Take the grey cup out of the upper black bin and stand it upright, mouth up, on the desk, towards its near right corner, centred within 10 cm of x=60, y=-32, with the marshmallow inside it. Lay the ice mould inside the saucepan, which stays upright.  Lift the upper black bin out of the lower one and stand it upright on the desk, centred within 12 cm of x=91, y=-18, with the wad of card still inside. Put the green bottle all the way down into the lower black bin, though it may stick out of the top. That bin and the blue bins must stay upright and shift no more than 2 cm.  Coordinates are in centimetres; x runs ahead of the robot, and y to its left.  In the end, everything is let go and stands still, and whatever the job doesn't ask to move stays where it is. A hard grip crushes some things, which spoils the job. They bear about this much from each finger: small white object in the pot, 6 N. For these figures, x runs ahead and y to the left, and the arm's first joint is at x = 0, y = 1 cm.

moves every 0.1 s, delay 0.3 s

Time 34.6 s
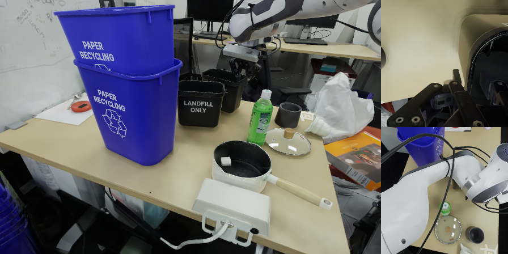C531 R561580474506598518418494557035e600497351

R500500497
R501498497
R502496498
R503495499
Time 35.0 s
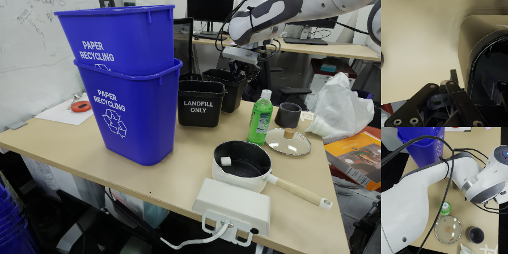C531 R560582474506598519418494557038e600497351

R502496499
R503491496499500499500
R503486493
R503479491
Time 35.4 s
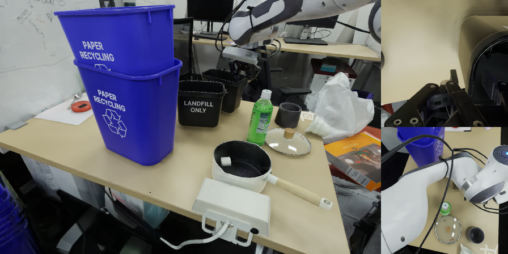C531 R560581474506598519418494557038e600496350

R502474489499498498500
R503466479500498497518
R505461469500497497518
R508454454501496496515
